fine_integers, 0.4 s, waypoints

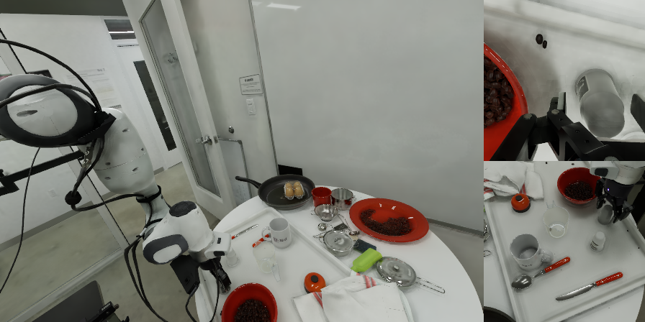R 482 8 43, 9 -1 -100, 10 99 0, 68. Camera 305 -461 666, 59 71 -39, 69 -69 -21
48194,830,4331,1557,30514,-110,6786

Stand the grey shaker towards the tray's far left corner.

48157,929,4173,1602,30511,-95,1341
